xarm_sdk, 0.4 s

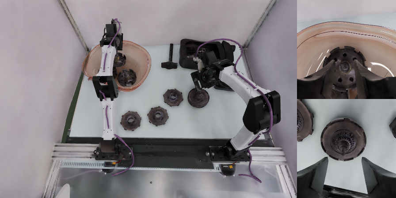R 341 -181 125, 33 12 -94, 34 -94 0, 65. L 656 332 147, 76 9 -64, -2 -99 -16, 35. Camera -156 64 950, 46 6 -88, 2 -100 -6
right.set_servo_cartesian([341.2, -181.5, 125.5, -179.9, -20.7, 20.0])
right.set_gripper_position(642)
left.set_servo_cartesian([655.5, 331.7, 147.3, -165.5, -48.8, -12.1])
left.set_gripper_position(348)

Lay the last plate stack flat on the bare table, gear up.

right.set_servo_cartesian([335.5, -182.7, 119.4, -180.1, -18.6, 20.2])
right.set_gripper_position(652)
left.set_servo_cartesian([655.5, 331.5, 150.2, -165.6, -49.2, -12.0])
left.set_gripper_position(351)
